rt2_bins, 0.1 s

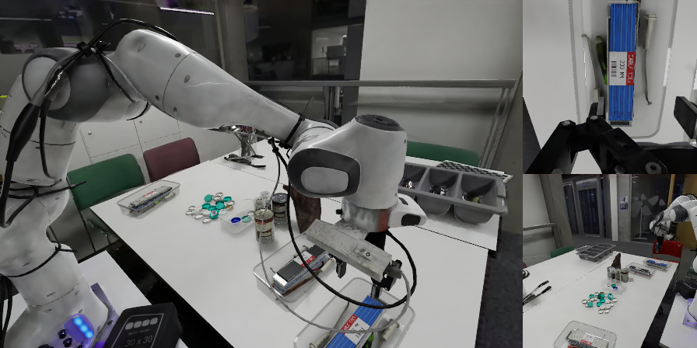R 426 -538 189, 3 2 -100, 9 100 2, 69. Camera 27 -674 627, 65 64 -41, 68 -73 -7

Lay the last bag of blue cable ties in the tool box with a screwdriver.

0 128 128 128 128 128 129 54
